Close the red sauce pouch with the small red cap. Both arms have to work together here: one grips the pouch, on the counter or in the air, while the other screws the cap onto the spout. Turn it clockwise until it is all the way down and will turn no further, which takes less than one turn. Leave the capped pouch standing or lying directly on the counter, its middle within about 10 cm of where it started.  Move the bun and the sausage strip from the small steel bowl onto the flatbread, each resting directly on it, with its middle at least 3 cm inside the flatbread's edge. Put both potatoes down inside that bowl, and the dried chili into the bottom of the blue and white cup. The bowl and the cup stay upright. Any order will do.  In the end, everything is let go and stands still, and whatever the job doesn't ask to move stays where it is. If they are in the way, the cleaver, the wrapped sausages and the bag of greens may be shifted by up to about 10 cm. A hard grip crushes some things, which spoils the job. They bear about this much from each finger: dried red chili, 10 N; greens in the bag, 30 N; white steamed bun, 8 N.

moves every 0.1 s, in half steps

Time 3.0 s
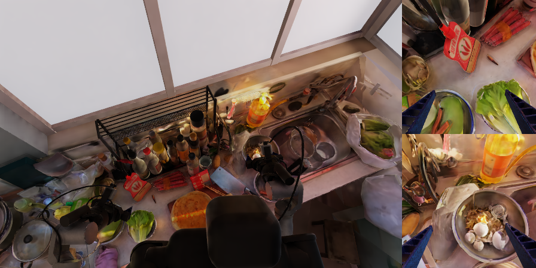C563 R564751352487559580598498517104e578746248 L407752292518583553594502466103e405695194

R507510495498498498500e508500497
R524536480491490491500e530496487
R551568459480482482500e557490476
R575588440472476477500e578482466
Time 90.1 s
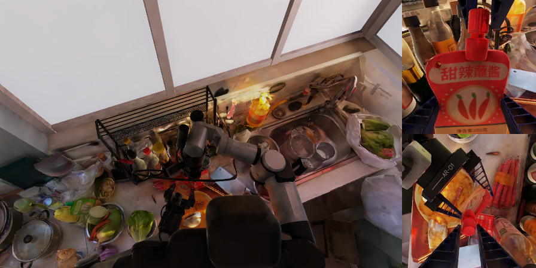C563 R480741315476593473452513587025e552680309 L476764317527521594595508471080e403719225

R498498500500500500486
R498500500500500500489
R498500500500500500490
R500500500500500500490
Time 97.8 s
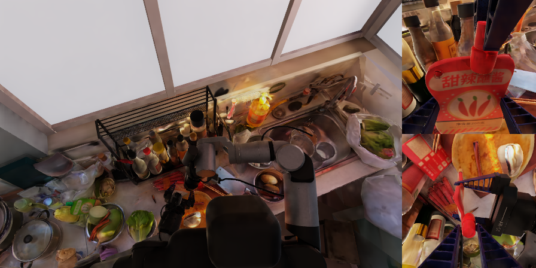C563 R479743311477597492486489402025e563661309 L476764318527521594595508471079e403719226

R500500500500500500486
R500500500500500500486
R500500500502500500489
R500500500502500500490
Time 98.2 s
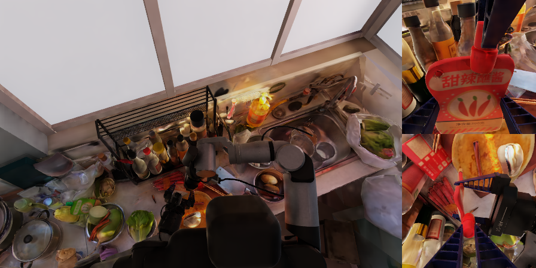C563 R479743311477597493486489402017e563661309 L476764318527521594595508471079e403719226

R500500500500500500494
R500500500500500500494
R500500502488548497493
R500500502479594494490
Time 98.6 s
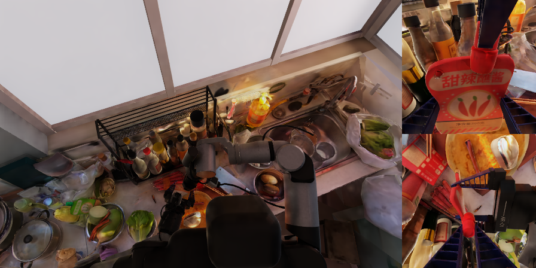C563 R479742311477597492462483409017e563660308 L476764318527521594595508471079e403719226

R502500500477604492490
R502500500475604491490
R500500500486560495490e490492497
R500500500498514498490
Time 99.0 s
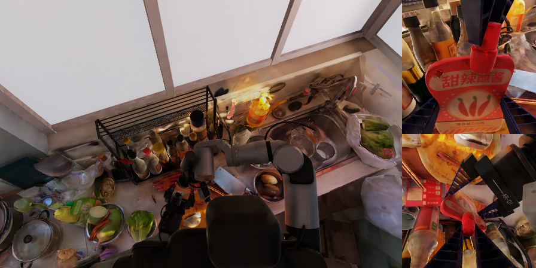C563 R479742311477597493419477446016e561656307 L476763317527521594595508470079e403719226

hold
hold
hold
R500500498500500500514
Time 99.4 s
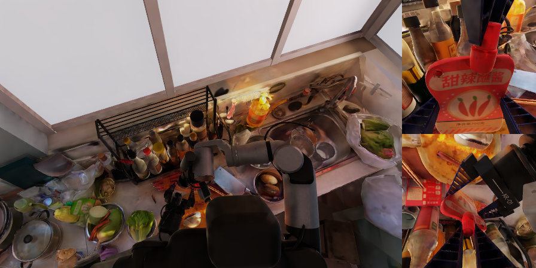C563 R479742311477597493419477446017e561656307 L476763318527521594595508470079e403719226

R500500498500500500513
R500500498500500500509
hold
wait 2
R508472503
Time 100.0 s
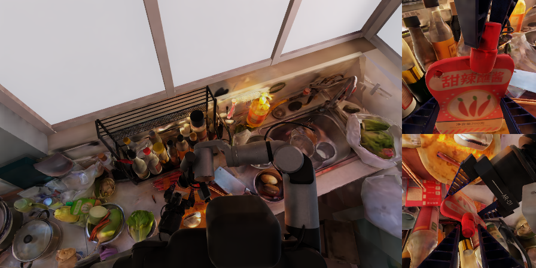C563 R479742311477597493419477446027e561656307 L476763318527521594595508470079e403719226

R514444505
R535448508500500500540
R557470508500500496540
R566482507501500494529
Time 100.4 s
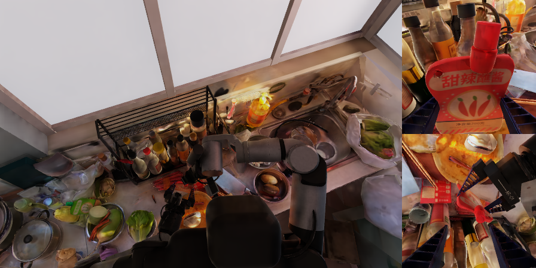C563 R488733313479597493418478447064e570651306 L476764318527521594595508471079e403719226

R564490505502498496509
R568494505502498496500
R574500506501500494500
R546502503
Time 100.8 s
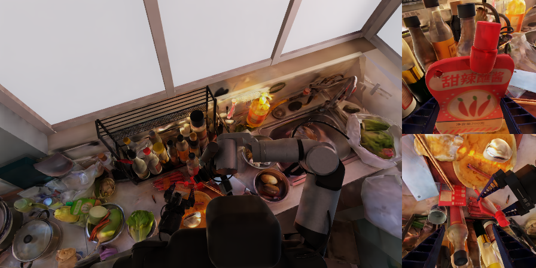C563 R501732315481598495418481446069e581650304 L476764318527521594595508471079e403719226

R546502501500500496500e534510498
R562502505501500494500e547510493
R572500508501500494500
R542500502
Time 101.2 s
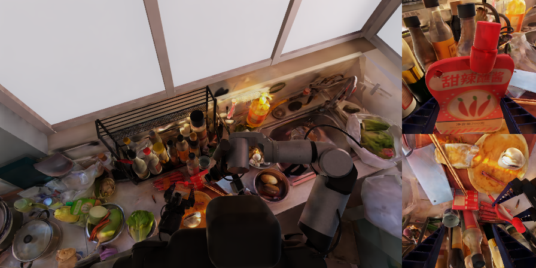C563 R512732316485599496417485446069e589650302 L476764318527521594595508471079e403719226

R544500503500500496500
R560500504501500494500
R574502508501500494500
R544502501
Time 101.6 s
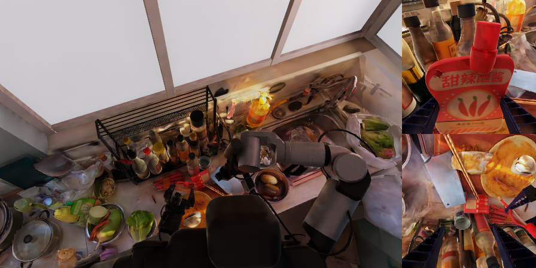C563 R522731317487599497417488445069e596650299 L476764318527521594595508471079e403719226

R546502501498500496500
R562500505501500494500
R574500508501502494500
R544502503
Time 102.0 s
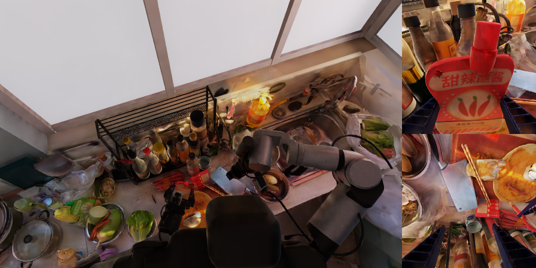C563 R535731319491600497417491446069e605650294 L476764318527521594595508471079e403719226

R544502503500500496500
R562502505501500494500
R576502508501502494500e545512471
R544502503e528512483
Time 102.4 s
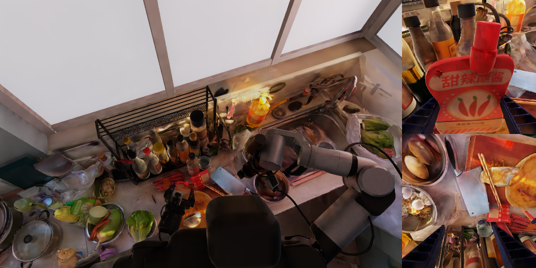C563 R546731320494600498416494446069e611651289 L476764318527521594595508471079e403719226

R540500502500500498500
R554498506500498496500
R560500506501502494500
R546500505
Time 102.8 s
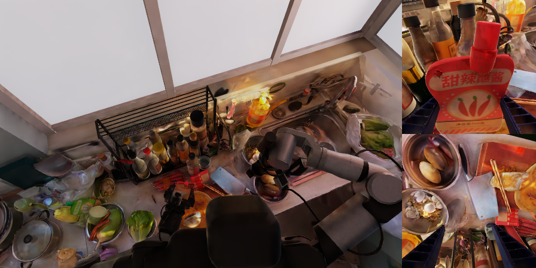C563 R556730321497600499416497446069e616652284 L476764318527521594595508471079e403719226

R538500502
R532502501500500498500
R528502501
R522502500
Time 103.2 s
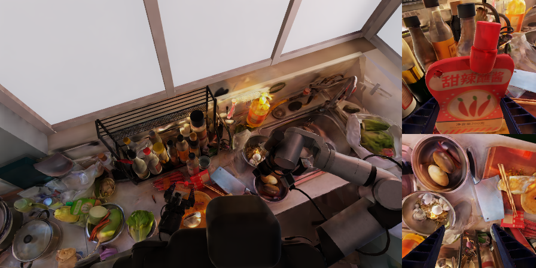C563 R562730322498600500416498446069e619652281 L476764318527521594595508471079e403719226

R518502500498500498500
R514502501
R514502501
R514502501
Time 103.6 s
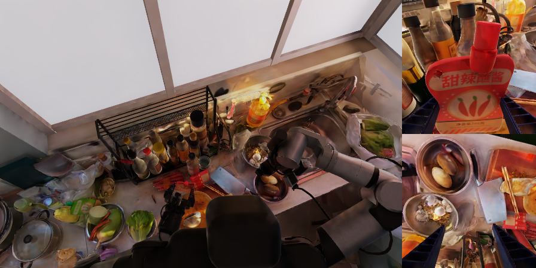C563 R565730322498600499416498445069e620652280 L476764318527521594595508471079e403719226

R514502501500502498500
R512500501
R508500499
hold
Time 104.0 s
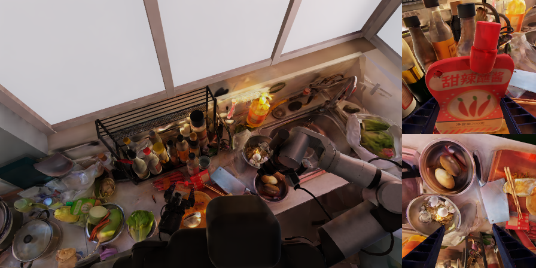C563 R567730322499600500416499446069e621652279 L476764318527521594595508471079e403719226

hold
hold
L498500504500498500490e502502498
L489500511498494500490e504506496
L475498524498488502490e509510491
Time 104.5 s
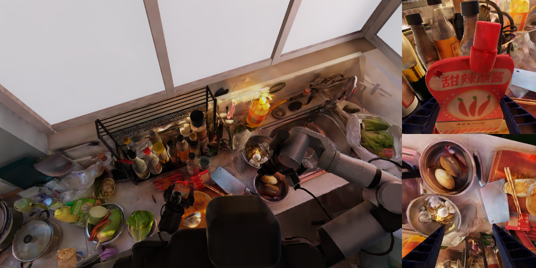C563 R567730322499600499416499446069e621652279 L475764318526522594596508472079e403719225

L462494534498482502490e515516488
L451494541494478499490e520520482
L439496542492474499490e522522478
L429496541492472497490e527524475
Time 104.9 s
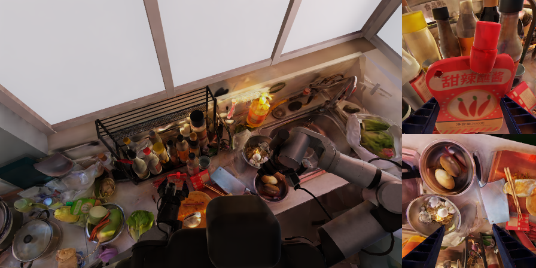C563 R567730322499600499416499446069e621652279 L463764327509528596599507489079e408724221

L420500534488470497490e531524471
L413500527486470497490e533522469
L408500518486472495490e536520468
L403502508487472493490e536518464
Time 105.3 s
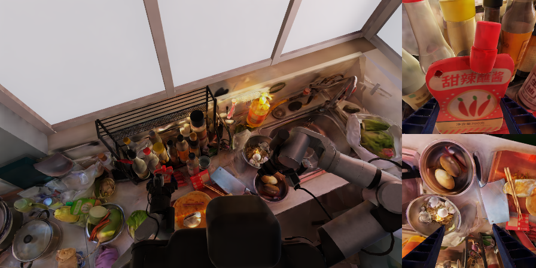C563 R567730322499600499416499446069e621652279 L446766331490539592600504509079e415728215

L404504496487474491490e538516464
L407502486487476491490e540514464
L412500481487478491490e540512466
L418498475491482491490e538510468
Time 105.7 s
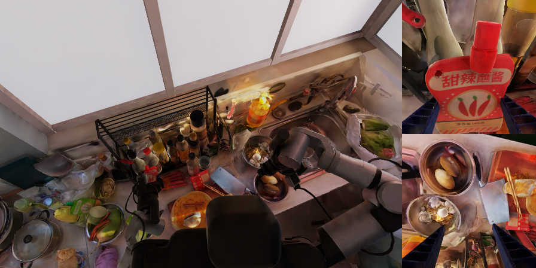C563 R567730322499600499416499446069e621652279 L428768328480549585597499524079e423731208

L427496470493484491490e536504468
L433496467495486493490e531502471
L445492470497490494490e529502475
L457492473496492496490e524502480
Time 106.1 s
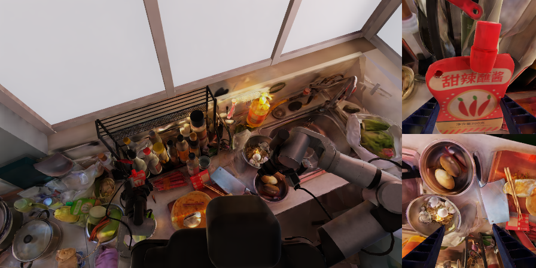C563 R567730322499600499416499446069e621652279 L415768322475554580595495532079e429732202

L468492479498494498490e518500486
L483494488e511500491
L494496495e504500496
L500496502
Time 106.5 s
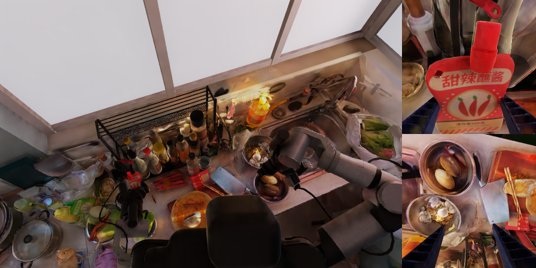C563 R567730322499600499416499446069e621652279 L412767319474555579594495534079e431732200

L502496502
L502496502
L502496502
L502496502
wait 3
L499510506500498498490
L497522510
L495528508
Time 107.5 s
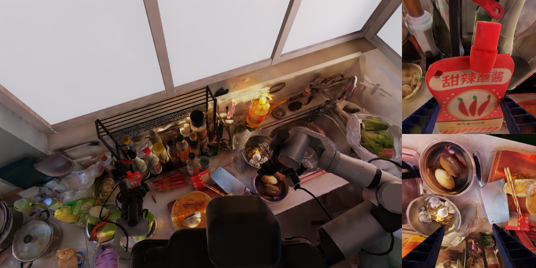C563 R567730322499600499416499446069e621652279 L412769321474555580594494535079e431733201

L495530508
L495530510
L497530508500502498490
L497530508
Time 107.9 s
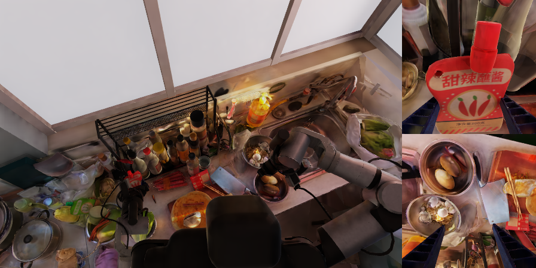C563 R567730322499600499416499446069e621652279 L411773323475554580594493534079e432734203

L495532508
L495530510
L497530508
L497530506
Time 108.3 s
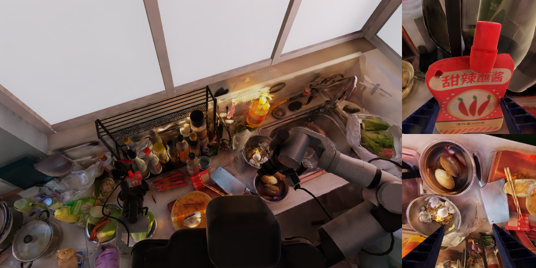C563 R567730322499600499416499446069e621652279 L410779325475554580594493534079e432735205

L500526504
L500520502
L502512500
L502506498
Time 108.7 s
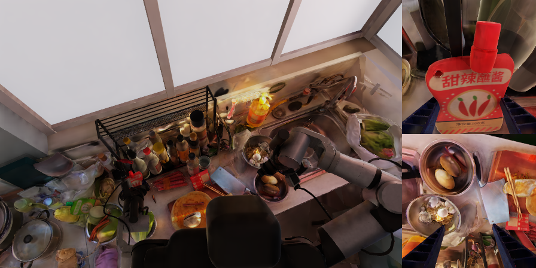C563 R567730322499600499416499446069e621652279 L409782325475554580594493534079e432735205

L502504498498500498522
L502504498498500498522
L500502500500500500518
hold
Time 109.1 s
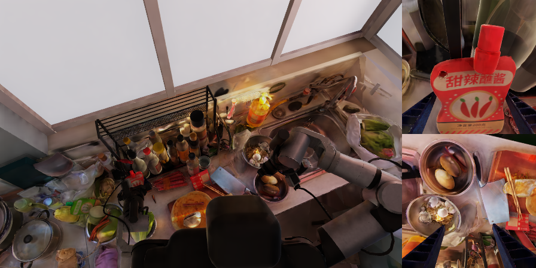C563 R567730322499600499416499446069e621652279 L410782325475554580594492534100e432735205

L500504498
L500504498
hold
L503494490
L506486481
L506480477
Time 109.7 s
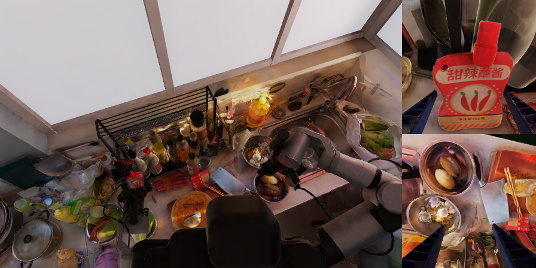C563 R567730322499600499416499446069e621652279 L410780323476555580594492534100e433734203

L506478479
L503484486
L503484486500500500460
L504482480500500500460
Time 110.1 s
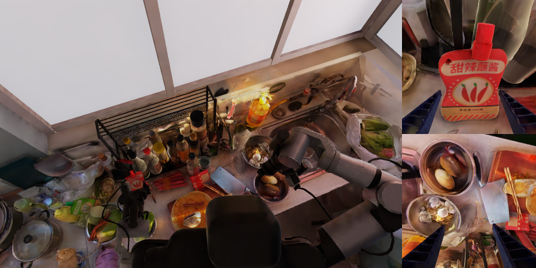C563 R567730322499600499416499446069e621652279 L412777319476555580594492534077e433732200

L504478478500500500460
L504478478500500500460
L503484488502500500469
L500492496502500500485
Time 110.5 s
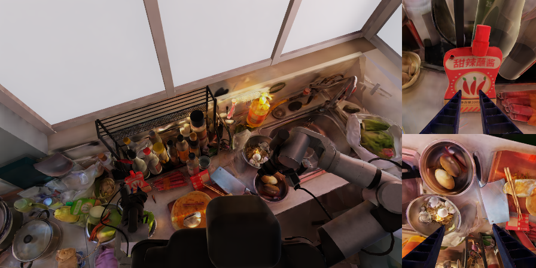C563 R567730322499600499416499446069e621652279 L412775316476555580594492534027e434730196

hold
hold
hold
hold
hold
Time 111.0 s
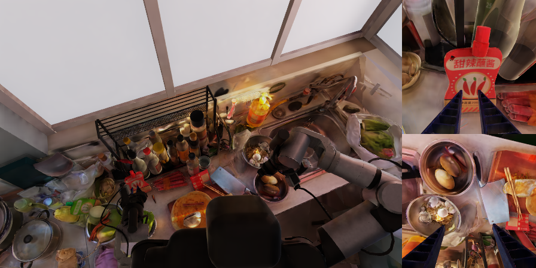C563 R567730322499600499416499446069e621652279 L412774316476555580594492534025e434730196

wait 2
L504502500498500500500e498502504
L512510501492500495500e493504511
L528518505489502491500e486508521
L540524506483504488500e479510530
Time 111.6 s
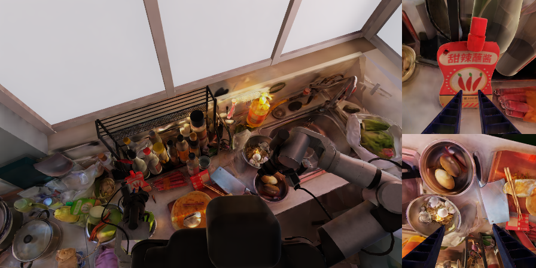C563 R567730322499600499416499446069e621652279 L416777316478561576593490535025e432731199

L548530501477506488500e474512539
L553530497475506487500e471512545
L555528490471508489500e469510549
L552524483469508491500e468508555
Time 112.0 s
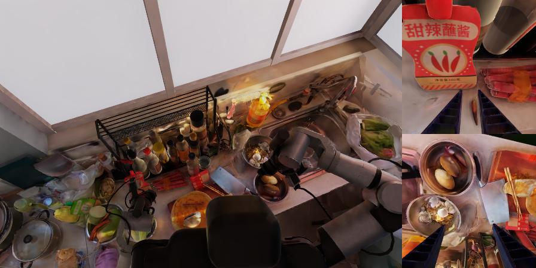C563 R567730322499600499416499446069e621652279 L426784313487577562594488533025e426733208

L545518477468508495500e468506555
L537514470468508499500e470504555
L530508467470508501500e472502553
L519502468472508503500e477500548
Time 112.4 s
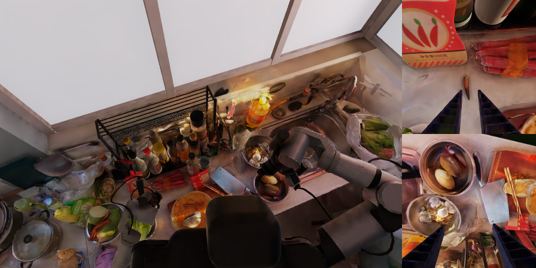C563 R567730322499600499416499446069e621652279 L432786307491589546595493531025e421734217

L511500471477506504500e482498540
L506498479483504504500e487498529
L503498486490504503500e492498519
L502498498e495500510
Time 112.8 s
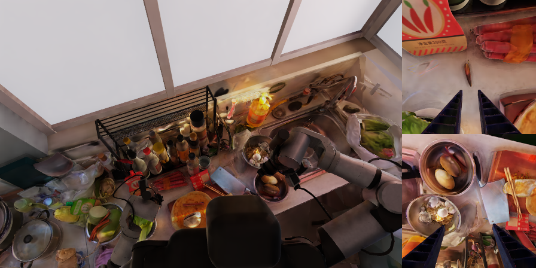C563 R567730322499600499416499446069e621652279 L434786302490594534596499529025e418733223

hold
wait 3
L498512502
L496522504
L496524504
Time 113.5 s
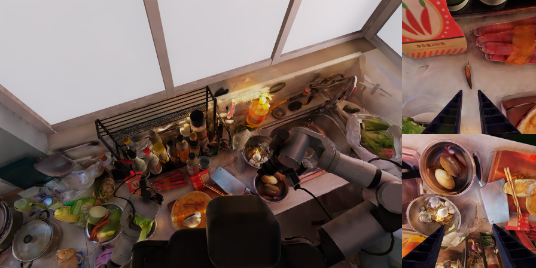C563 R567730322499600499416499446069e621652279 L433789303490593534596500528025e418733223

L498524502e488492501
L498522502e486490501
L496520502
L498516502500502500500
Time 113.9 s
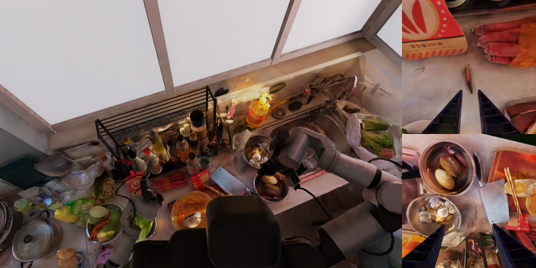C563 R567730322499600499416499446069e621652279 L433792304491594534596500528025e416732223

L498514502
L496514500
L496514502
L498514502
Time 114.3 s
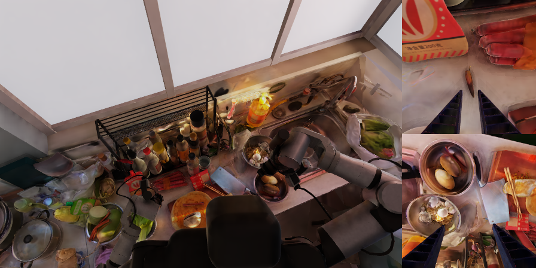C563 R567730322499600499416499446069e621652279 L432795304491593534596500527025e416732223

L500510502
L500508502
L500508502
L502508502
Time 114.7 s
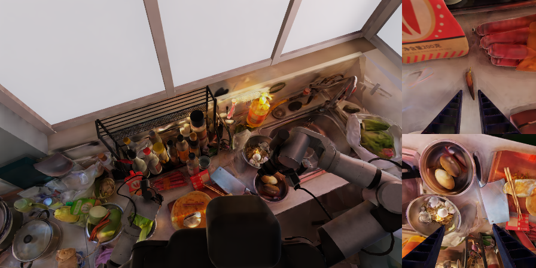C563 R567730322499600499416499446069e621652279 L432797304491594534596500527025e417733223

L502508502
L500506502
L500506502
L500506502
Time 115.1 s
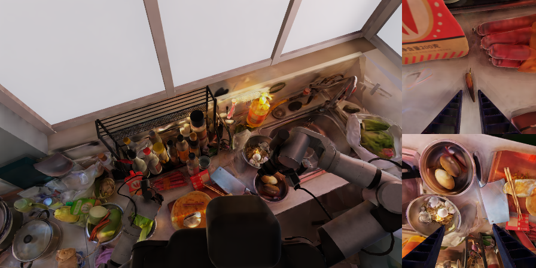C563 R567730322499600499416499446069e621652279 L432798305491594534596500527025e417733223

L502506500
L500504500
L500506500
L500506500
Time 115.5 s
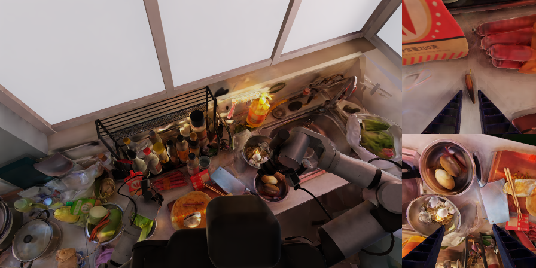C563 R567730322499600499416499446069e621652279 L432799305491593534596500527025e417733223

L500508500
L500506502
L500506502
L502504502
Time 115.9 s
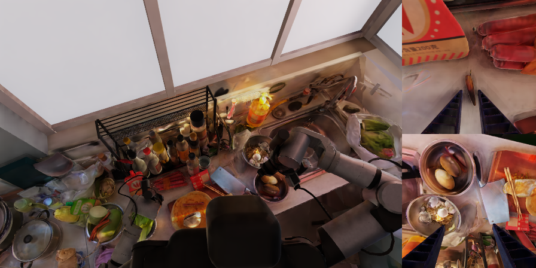C563 R567730322499600499416499446069e621652279 L432800305491594534596500527025e417733223

L502504500
hold
hold
hold
L500500500500502500485
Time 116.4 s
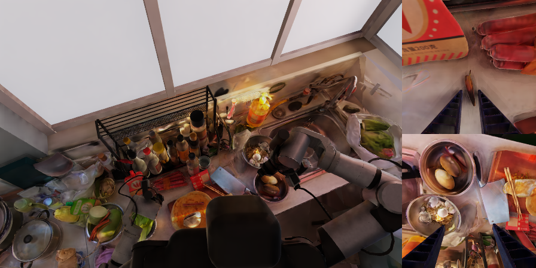C563 R567730322499600499416499446069e621652279 L432800305491594534596500527025e418733223

L500500500500502500485
L500500500500500500491
hold
hold
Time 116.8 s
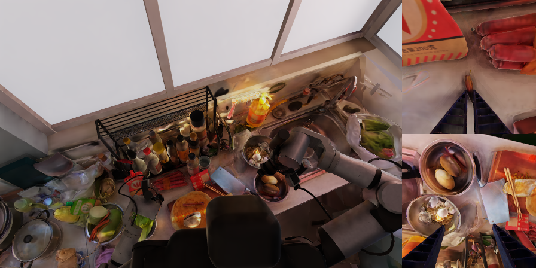C563 R567730322499600499416499446069e621652279 L432800305491593534596500527010e418733223

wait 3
L500488500
L500476500
L500468504
L502466504
